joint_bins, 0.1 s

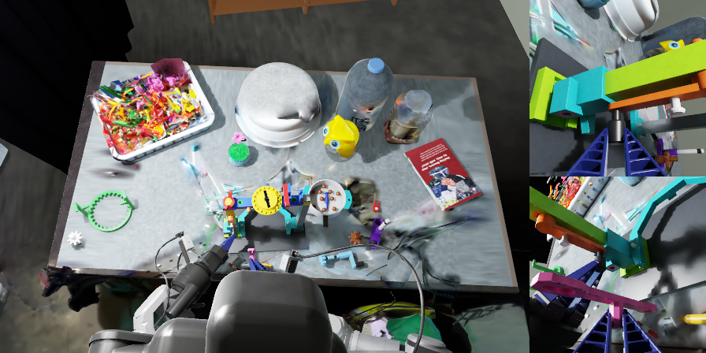R joints -16 -40 73 -113 47 39 41, 300 13 125, 74 51 -43, 8 -71 -70, 12. L joints 8 24 -29 -95 -16 -3 -6, 372 83 105, 83 -45 -31, 6 -49 87, 16. Camera 39 -12 1326, 40 0 -91, 5 -100 2

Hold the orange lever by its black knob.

128 128 128 128 128 128 128 0 129 131 129 127 129 127 127 17
